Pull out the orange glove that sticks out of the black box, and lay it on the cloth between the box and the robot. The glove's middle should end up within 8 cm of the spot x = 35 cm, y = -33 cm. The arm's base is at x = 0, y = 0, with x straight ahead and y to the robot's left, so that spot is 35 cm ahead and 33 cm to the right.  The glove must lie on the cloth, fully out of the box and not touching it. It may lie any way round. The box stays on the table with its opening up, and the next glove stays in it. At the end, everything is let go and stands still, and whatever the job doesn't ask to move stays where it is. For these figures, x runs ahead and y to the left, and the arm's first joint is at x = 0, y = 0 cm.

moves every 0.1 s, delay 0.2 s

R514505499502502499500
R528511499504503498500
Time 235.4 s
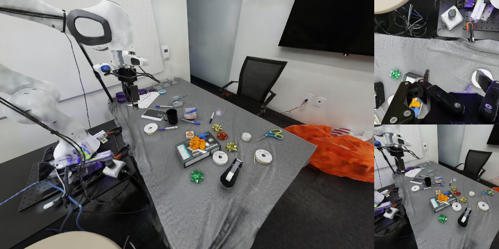C542 R434577363490596474436514575088e332476347

R541516498505504498500
R549519498505505498500
R551519498505505499500
R553520499505504499500
R554520499505504499500
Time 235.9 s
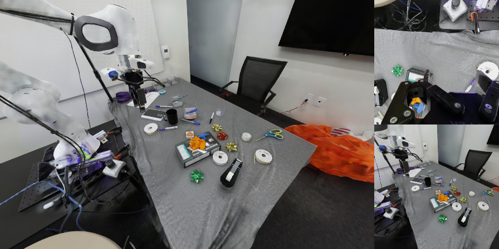C542 R443581363493597478439513578088e339475349

R553520498505503499500
R552521497505503499500
R552523497505503499500
R551523497505503499500
R552524497504503499500
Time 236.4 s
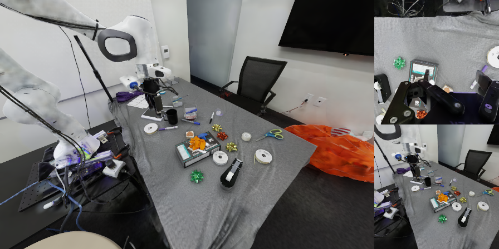C542 R460589363494598484444510582088e355476356

R552526496504503499500
R551526496504503498500
R550528496505503498500
R549530496505503498500
R548530496505503498500
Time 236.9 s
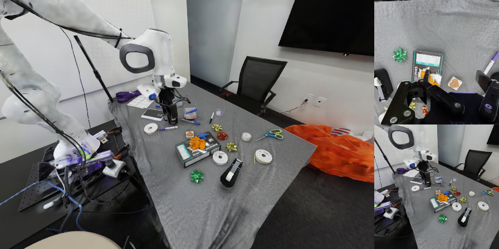C542 R475598362495599489448507585088e370480362

R547532497505503498500
R546534498505503498500
R543533499504502498500
R534525500503501498500
R529523500503501498500
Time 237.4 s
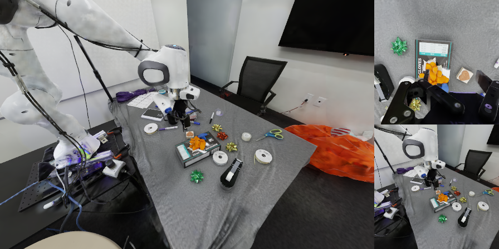C542 R490610361497600495453503588088e385488367

R524519501504501498500
R522517501504501498500
R520515501504501498500
R518513501503500498500
R516511501503500498500
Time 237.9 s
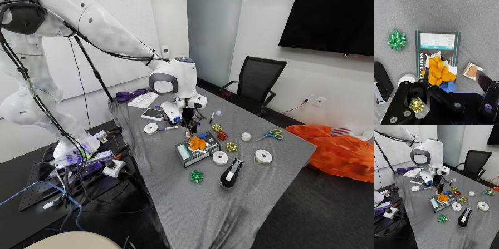C542 R496618361498600496455502589088e393493368

R514509502503500499500
R513508502503500499500
R513508501503500498500
R513508501503500498500
R511506501503500499500
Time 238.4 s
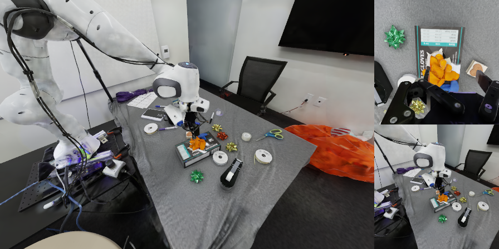C542 R499622361498600497456502590088e397496369

R510503501503499499500
R509501502
R507500502
R506499502
R506500502
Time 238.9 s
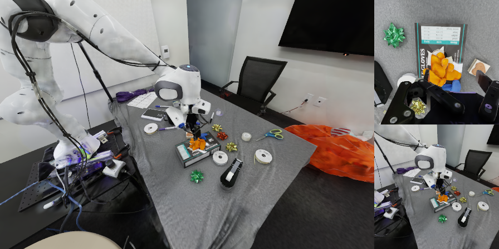C542 R500623360499600498456501590088e398498369

R505500501
R504500500
R502501500
hold
hold
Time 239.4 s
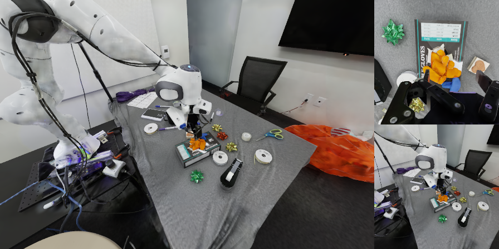C542 R502623361500600500455500589088e399498368

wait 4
R500514500
R501529499
R501535499
R501535498499500500493
R501530498499500500493
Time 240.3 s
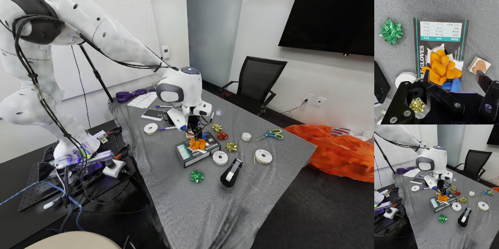C542 R502627361500600501455499589088e400500368

R502520499500500500488
R503512500500500499493
R503505500501500499486
R502501500500500499491
R502500500500500500483
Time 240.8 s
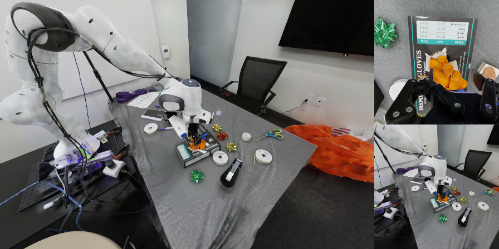C542 R502637361499600500456500590073e404504369

R501500500500500500490
R501500500500500500482
R500500500500500500490
R500500500500500500492
hold
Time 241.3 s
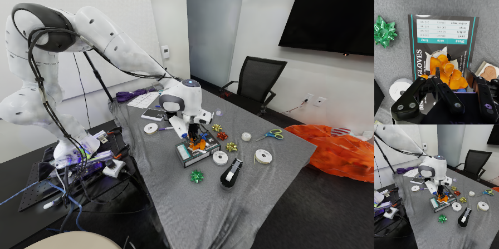C542 R502637361500600500456500590049e404505369

hold
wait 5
R500500500500500500460
R500500500500500500460
R500500500500500500460
R498502501500500500468
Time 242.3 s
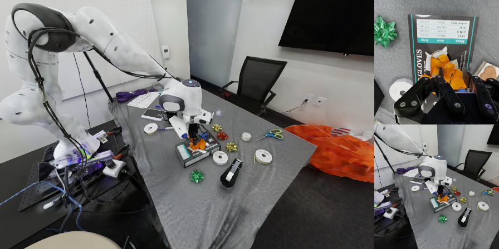C542 R502637360500600500456500590032e404505369

R497503502500500501475
R497502502500500501476
R497502501500500501477
R497502500500500501477
R497502500
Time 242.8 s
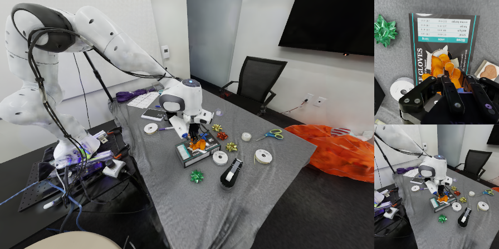C542 R503636361500600500456500590023e404505369

R497502501500500501479
R498502501500500501479
R498502501500500501479
R498501501
R498501501
R498501501
R498501501
R498488501
R498474501
R489455496
R480436492
R482441491
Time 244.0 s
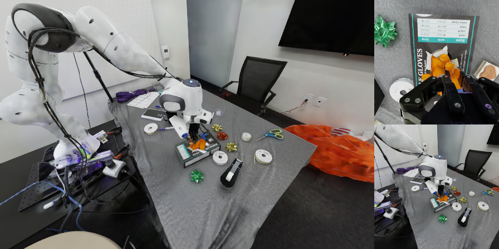C542 R502635361499600501456499590021e403503368

R485453490
R488470492
R491483492
R494489493497500498490
R497489493497500498490
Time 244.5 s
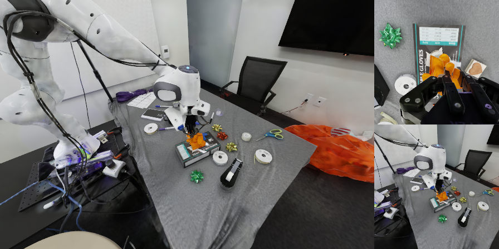C542 R498623361498600503456497590021e397497367

R499488494498500497490
R501489496499501497490
R501493498
R501497499
hold
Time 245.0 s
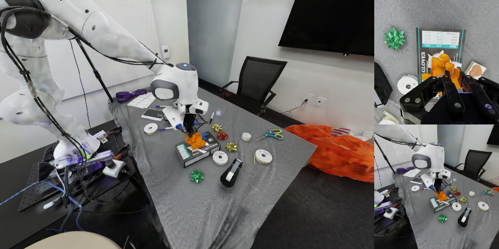C542 R497620359499600501455499589021e395495367

R502503500
R502503500
R502502500
R502502500
R502502500
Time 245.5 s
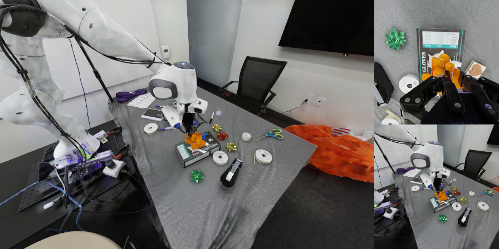C542 R497620359500600500456500590020e394494367

R502502500
R502502500
R502502500
R502502500
R503501500
R503501500
R503500500
R503499500
R502499500
hold
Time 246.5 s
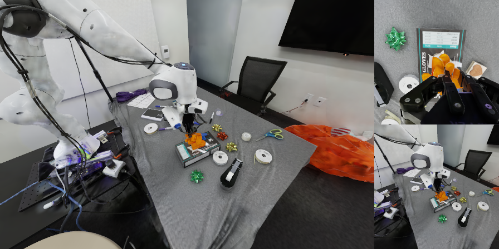C542 R497621359500600500456500590020e395494367

R486498495
R471496490
R471496490
R460493488
R453491487
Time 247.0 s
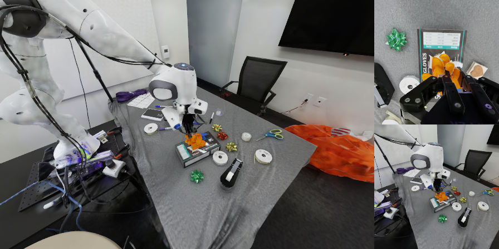C542 R496621357500600500456500590020e394494366

R445490486
R451490489
R449492490
R447495489
R442498487501497499490
